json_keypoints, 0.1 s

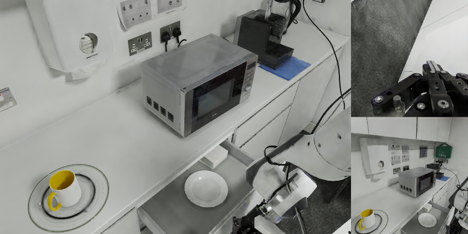R 311 171 -92, 10 65 -75, 66 52 54, 0. Camera 42 561 862, 64 -39 -66, -52 -85 0
{"arm": {"points": [299.3, 92.7, -1.0, 304.9, 165.3, -96.9, 318.1, 175.8, -86.2]}}

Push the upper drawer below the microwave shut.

{"arm": {"points": [310.6, 94.2, -2.7, 318.1, 167.5, -98.0, 331.0, 178.0, -86.8]}}
